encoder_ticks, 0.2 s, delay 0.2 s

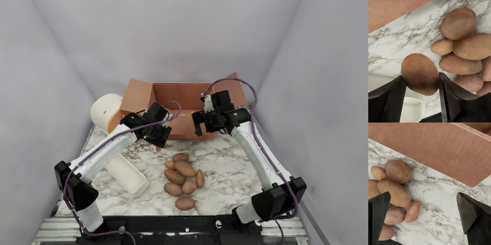R joints 17 89 94 -55 -7 -1, 362 -178 267, 58 31 -76, 36 -93 -10, 92. L joints -40 108 108 -63 -4 -11, 330 41 207, 39 -23 -89, -48 -87 1, 43. Camera -59 -59 851, 62 -3 -78, -5 -100 0
2239,3056,3117,1418,1966,2034,92,1591,3272,3275,1326,2005,1926,43

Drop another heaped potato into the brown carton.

2284,2992,2994,1425,2033,2100,92,1619,3308,3433,1329,1949,1900,0
